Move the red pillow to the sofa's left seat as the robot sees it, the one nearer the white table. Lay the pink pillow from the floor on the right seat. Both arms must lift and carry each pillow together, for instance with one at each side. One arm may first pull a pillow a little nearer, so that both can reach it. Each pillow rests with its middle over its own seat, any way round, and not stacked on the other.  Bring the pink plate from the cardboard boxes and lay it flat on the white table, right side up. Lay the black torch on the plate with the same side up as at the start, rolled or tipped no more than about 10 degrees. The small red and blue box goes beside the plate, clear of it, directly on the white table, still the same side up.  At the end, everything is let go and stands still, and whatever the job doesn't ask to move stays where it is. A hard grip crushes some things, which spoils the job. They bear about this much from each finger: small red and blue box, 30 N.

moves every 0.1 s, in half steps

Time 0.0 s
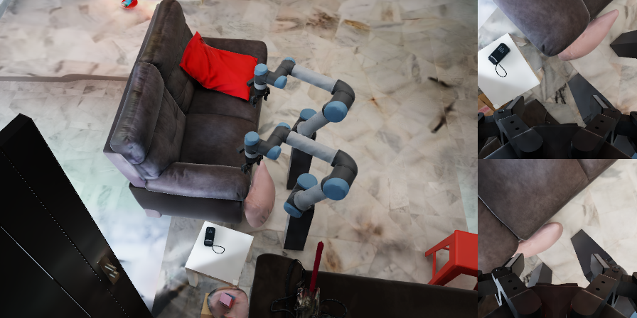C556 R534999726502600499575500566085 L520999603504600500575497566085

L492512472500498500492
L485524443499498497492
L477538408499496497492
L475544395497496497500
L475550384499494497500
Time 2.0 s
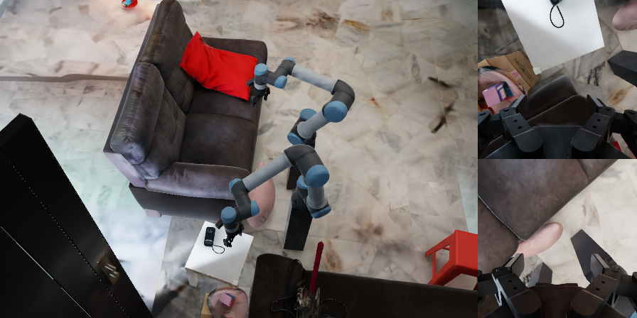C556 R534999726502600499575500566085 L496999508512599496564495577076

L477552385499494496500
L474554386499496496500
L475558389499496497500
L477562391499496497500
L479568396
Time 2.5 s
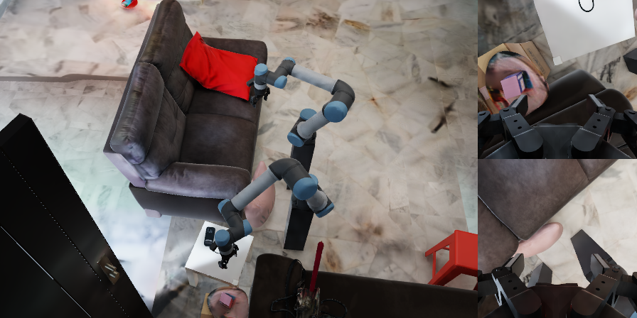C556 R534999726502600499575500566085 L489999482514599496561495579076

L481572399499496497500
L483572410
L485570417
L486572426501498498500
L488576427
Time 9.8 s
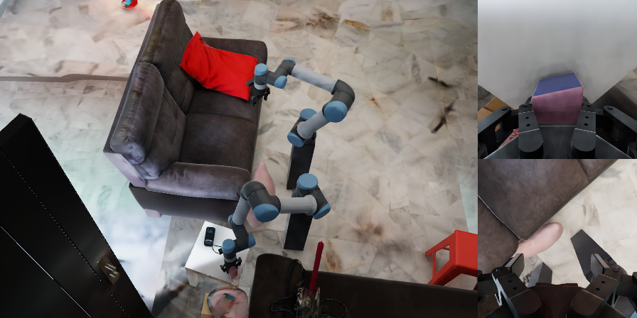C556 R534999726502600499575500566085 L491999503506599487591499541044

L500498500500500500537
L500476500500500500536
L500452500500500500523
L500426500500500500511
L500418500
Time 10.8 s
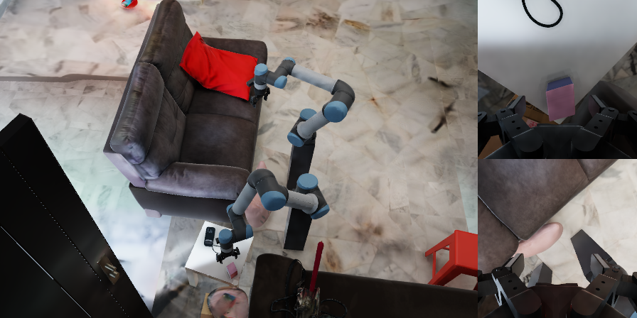C556 R534999726502600499575500566085 L485999513505600491595498532081

L447504590514524502500
L447508592512524502500
L447510592512522502500
L449512593512524502500
L449512591512524502500
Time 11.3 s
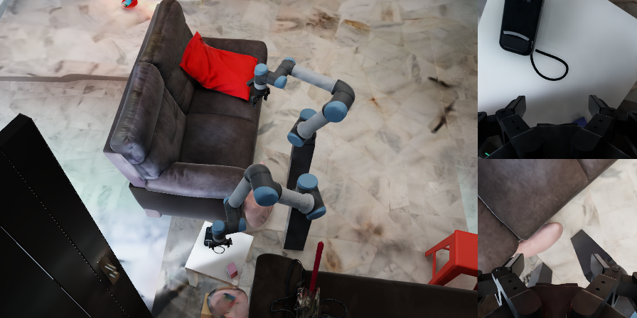C556 R534999726502600499575500566085 L474999531502600500599498516081

L449512591512524502500
L449512591513522500500
L449512591515524501500
L449512593515524501500
L454512582512522502500
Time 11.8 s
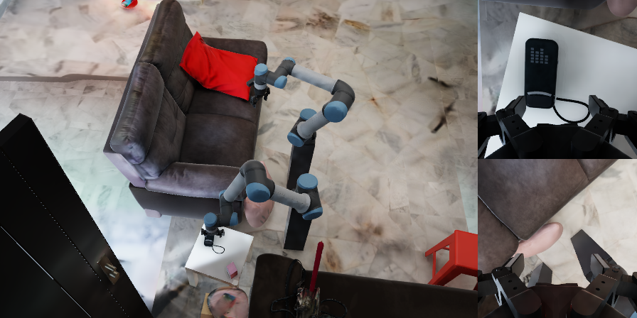C556 R534999726502600499575500566085 L460999554502599510600499494081

L459510573510518501500
L478506541506510500500
L492504518
hold
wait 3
L499520497
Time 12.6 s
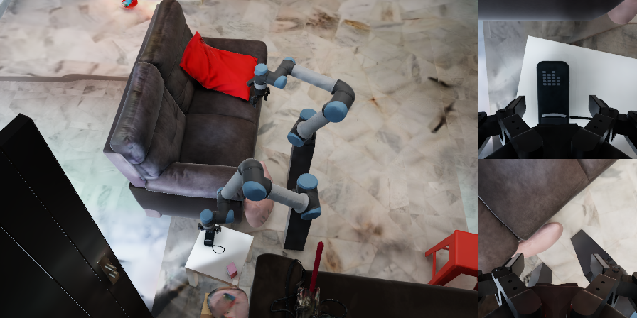C556 R534999726502600499575500566085 L456999561502599514599499488081

L493540496
L491554495
L491556495
L495554496
L497552497
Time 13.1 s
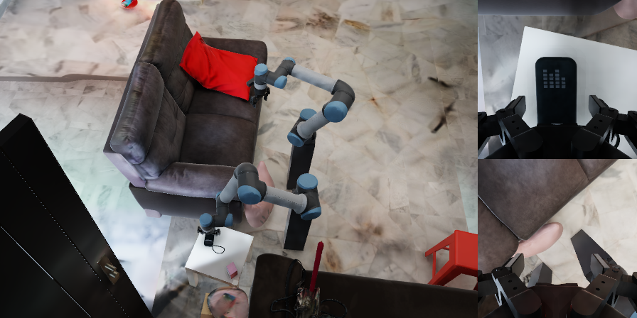C556 R534999726502600499575500566085 L455999561503599514599499488081

L499544497
L499540497
L501524498
L501510498
hold
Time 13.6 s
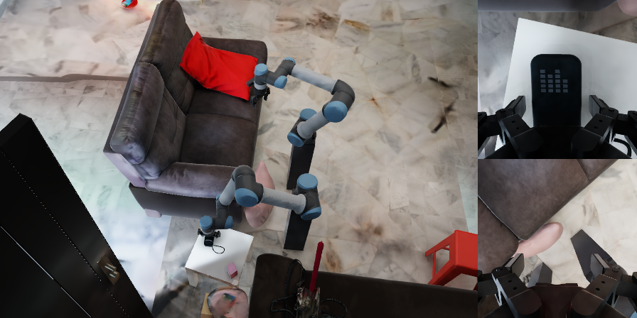C556 R534999726502600499575500566085 L455999561502599514599499488081

hold
hold
L501498498500498500465
L501498498500498500465
L501498498500500500467
L498498499499500502483
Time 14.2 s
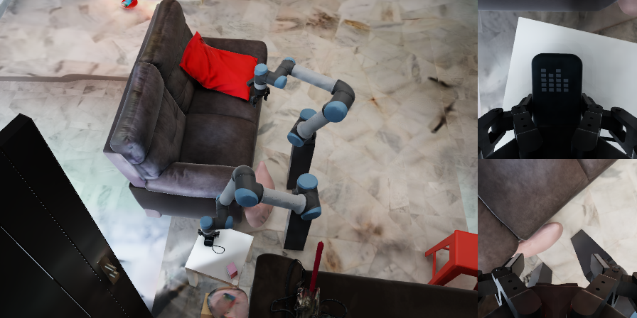C556 R534999726502600499575500566085 L455999561502599514599499488057

L500500500500500500490
L500500500500500500490
L500500500498500499490
hold
hold
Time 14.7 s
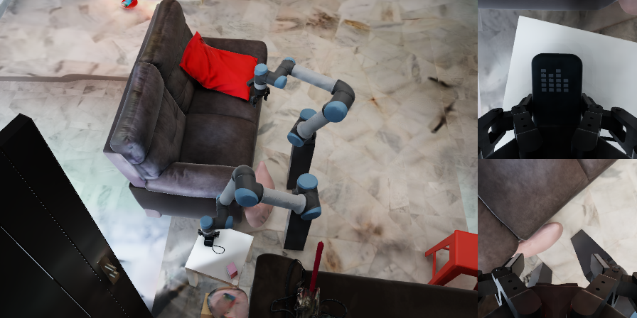C556 R534999726502600499575500566085 L455999561502599513599499489057

hold
hold
L503476499
L503452497
L504418493
L505402491
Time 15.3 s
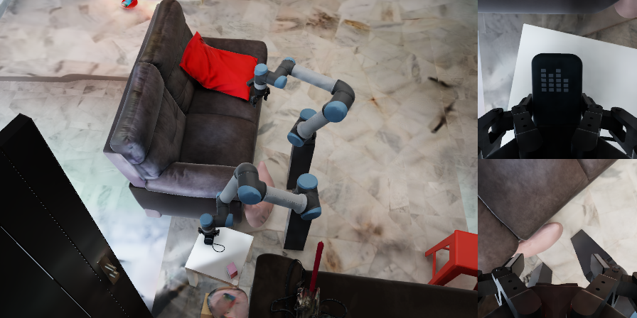C556 R534999726502600499575500566085 L455999560502599513599499489057

L509392480500498500490
L509396471500496500490
L515406448500490500490
L518414432500486500490
L525434405500478500490
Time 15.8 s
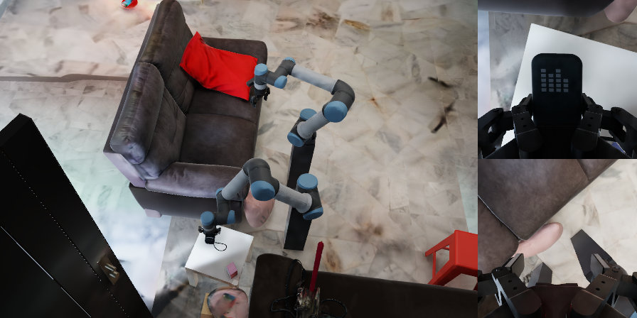C556 R534999726502600499575500566085 L458999550501599513600499495057

L528450389500474500490
L528472375500470500490
L527482374500470500490
L525490371500468500490
L527492372500468500490
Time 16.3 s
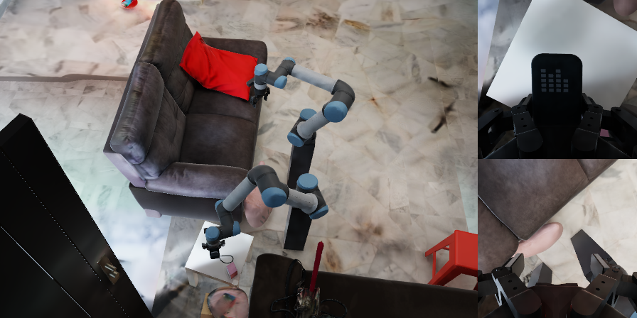C556 R534999726502600499575500566085 L465999522498599513598499518057

L527494372500468500490
L529494373500468500490
L529494373502468501490
L529494373502470501490
L527496372500470500490
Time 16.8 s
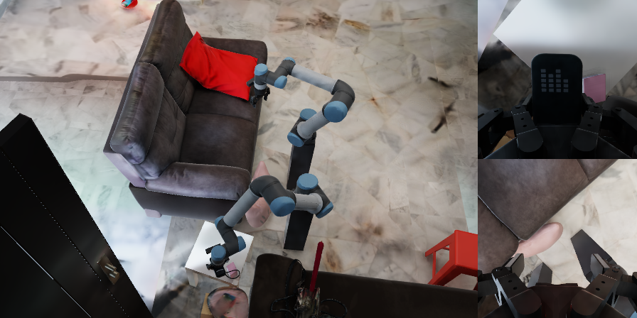C556 R534999726502600499575500566085 L471999493495599513591500542057

L529496373500468500490
L529496373500468500490
L529496373500468500490
L529498373501470498490
L530498371501468498490
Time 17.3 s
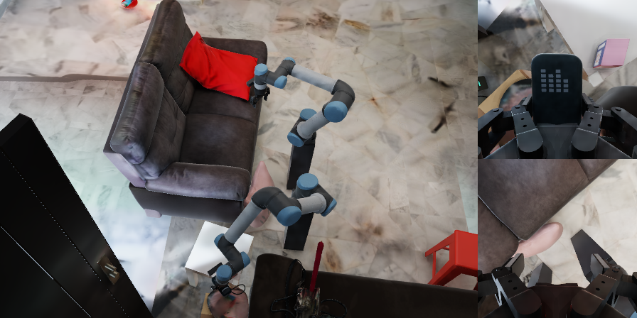C556 R534999726502600499575500566085 L477999464492599511578500563057

L530496371500470500490
L530496371500468500490
L528512389500472500490
L525526403501476498490
L516554444500486500490
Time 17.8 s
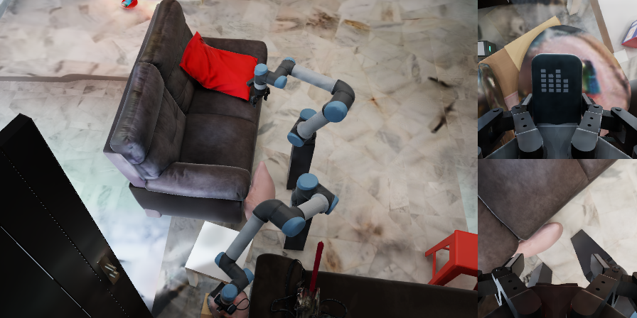C556 R534999726502600499575500566085 L482999438490599509563500578057

L507572471500494500490
L504572495
L503560497
L503542499
L503536499
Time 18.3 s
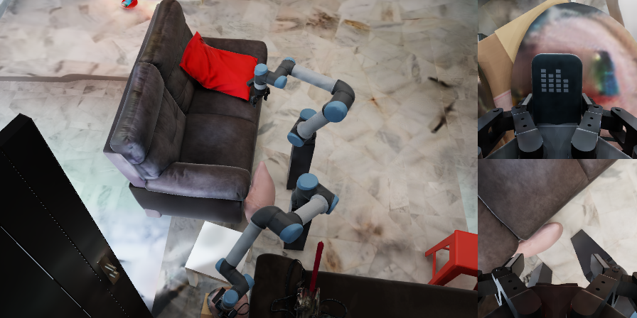C556 R534999726502600499575500566085 L483999437489599509562500578057

L501520496
L501512496
L501504496
L503504499
L503504499
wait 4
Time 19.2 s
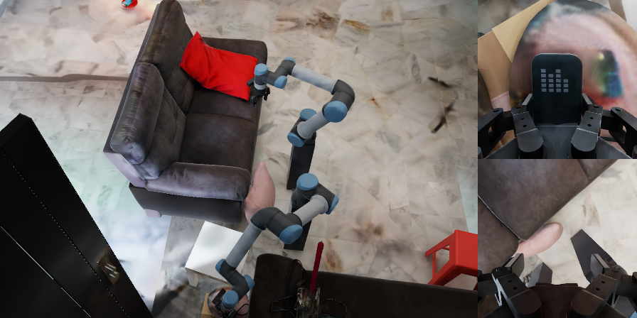C556 R534999726502600499575500566085 L483999436489599509562500579057

L500500500500498500515
L500498500500498500515
L500478500500500500515
L500456500500500500505
L500438506498496499500
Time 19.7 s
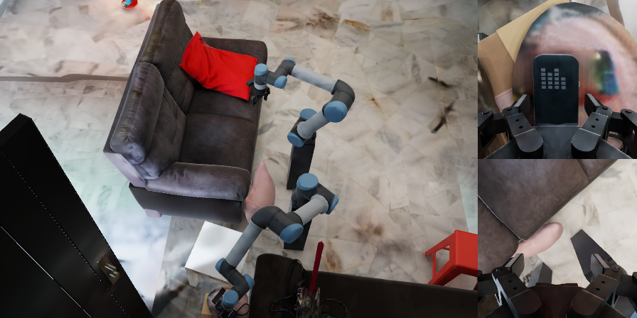C556 R534999726502600499575500566085 L483999436489599508561500579071

L499434510494494500500
L494456536479478499500
L490476558466464501500
L486488575457452503500
L486486575454452504500
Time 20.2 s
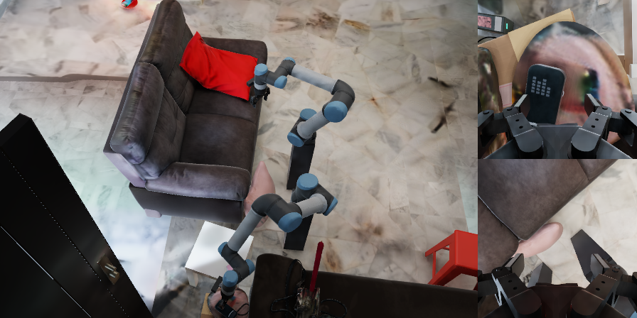C556 R534999726502600499575500566085 L482999446490598484541519589071

L486486580453450502500
L488486580453450502500
L488486580453450502500
L488486580454452504500
L488486580454452504500
